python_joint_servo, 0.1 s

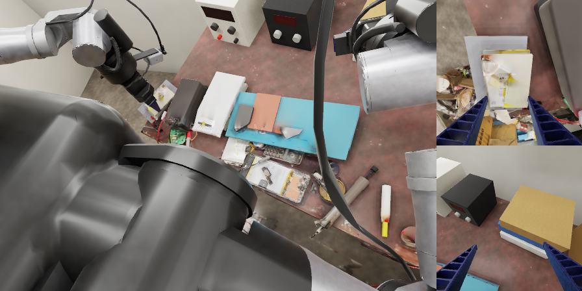R joints 0 -49 -13 -126 -51 60 -86, 448 -322 224, 79 21 -57, 27 -96 2, 103. L joints -58 66 -72 -106 71 70 60, 316 249 41, 0 0 -100, -45 -89 0, 63. Camera 16 -334 705, 28 43 -86, 32 -88 -34
right.servo_j([-0.001, -0.853, -0.229, -2.200, -0.894, 1.046, -1.499])
right.gripper.move(0.103)
left.servo_j([-1.009, 1.154, -1.257, -1.846, 1.235, 1.224, 1.042])
left.gripper.move(0.063)

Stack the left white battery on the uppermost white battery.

left.servo_j([-1.000, 1.145, -1.263, -1.834, 1.225, 1.215, 1.043])
left.gripper.move(0.051)
